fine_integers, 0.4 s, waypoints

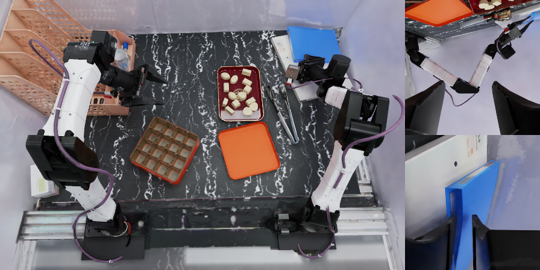R 608 -386 40, 83 40 -39, 43 -1 90, 19. L 360 142 232, 1 -67 -74, 97 -17 17, 61. Camera -10 23 894, 34 0 -94, -1 -100 -1
60774,-38587,4035,13980,17976,13531,1891,35988,14223,23243,19573,15397,-5880,6060

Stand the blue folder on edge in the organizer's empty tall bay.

60851,-38301,3885,14087,17918,13521,1866,35995,14241,23309,19553,15376,-5902,6044
